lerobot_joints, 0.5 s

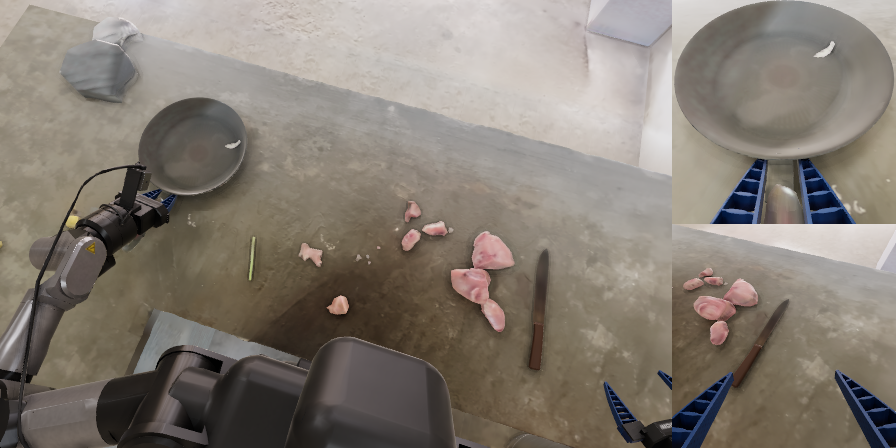R joints 43 -58 -68 -96 57 -80 30, 237 -513 159, 70 38 -60, 47 -88 -1, 101. L joints 40 68 32 -108 -83 -33 -64, 346 517 35, 76 -6 -64, -8 -100 1, 27. Camera 135 25 931, 28 9 -96, 30 -95 0
{"right_j1.pos": 43.3, "right_j2.pos": -57.8, "right_j3.pos": -67.7, "right_j4.pos": -96.5, "right_j5.pos": 57.0, "right_j6.pos": -80.4, "right_j7.pos": 29.9, "right_grip.pos": 100, "left_j1.pos": 40.5, "left_j2.pos": 68.3, "left_j3.pos": 32.0, "left_j4.pos": -107.7, "left_j5.pos": -82.9, "left_j6.pos": -32.5, "left_j7.pos": -64.5, "left_grip.pos": 27}

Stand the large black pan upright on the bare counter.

{"right_j1.pos": 43.3, "right_j2.pos": -57.8, "right_j3.pos": -67.7, "right_j4.pos": -96.5, "right_j5.pos": 57.0, "right_j6.pos": -80.4, "right_j7.pos": 29.9, "right_grip.pos": 99, "left_j1.pos": 40.3, "left_j2.pos": 68.3, "left_j3.pos": 31.9, "left_j4.pos": -107.5, "left_j5.pos": -82.7, "left_j6.pos": -32.6, "left_j7.pos": -64.1, "left_grip.pos": 0}
